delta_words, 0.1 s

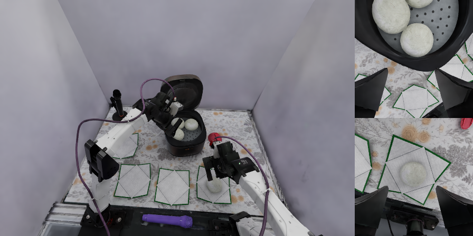R 199 719 273, -11 90 42, 97 1 25, 91. L -46 634 479, 42 84 33, 67 -4 -74, 92. Camera 850, 0 75 66, 100 -1 0

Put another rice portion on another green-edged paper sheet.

R left 1 up 20 away 9 tipnear 1 ccw 2 tipright 1 open 1 L right 48 down 7 away 24 tipaway 6 cw 4 tipright 1
